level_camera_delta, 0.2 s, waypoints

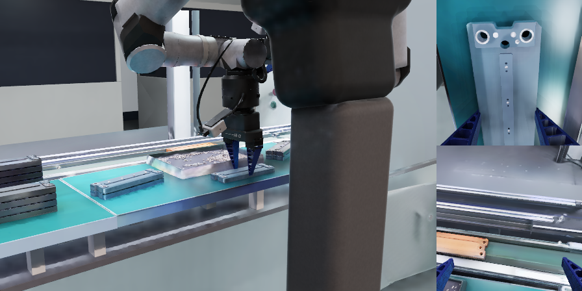R 100 68 1386, -59 58 56, 69 0 73, 103. L 60 281 1051, 0 100 0, -62 0 79, 53. Camera 298, 0 21 98, 100 0 0

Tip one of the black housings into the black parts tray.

L502500499500500499487
